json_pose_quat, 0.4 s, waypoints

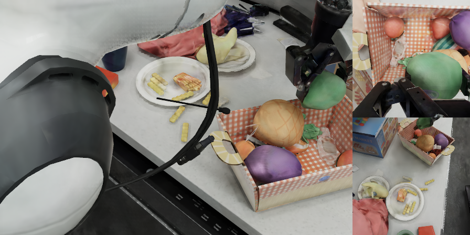R 736 -198 192, 6 1 -100, -79 61 -3, 61. Camera 154 -315 632, 61 42 -67, 56 -83 0
{"arm": {"position": [0.736, -0.198, 0.192], "rotation": [0.028, -0.442, 0.896, -0.006], "gripper": 0.061}}

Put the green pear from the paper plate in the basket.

{"arm": {"position": [0.735, -0.236, 0.163], "rotation": [0.030, -0.458, 0.888, 0.018], "gripper": 0.022}}
